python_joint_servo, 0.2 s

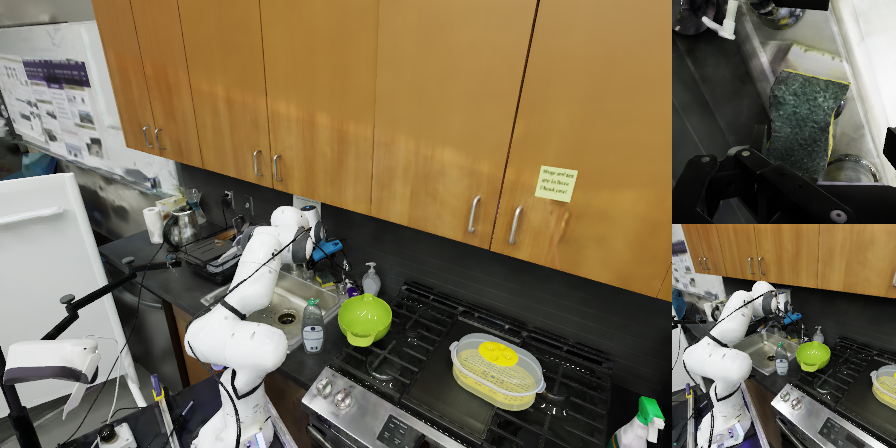R joints 42 54 2 -69 -12 133 -34, 602 531 212, 22 3 -98, -97 10 -21, 86. Camera -210 -722 1145, 52 74 -42, 82 -58 0
arm.servo_j([0.734, 0.949, 0.027, -1.209, -0.211, 2.327, -0.597])
arm.gripper.move(0.086)

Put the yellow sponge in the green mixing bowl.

arm.servo_j([0.730, 0.975, 0.029, -1.180, -0.208, 2.322, -0.603])
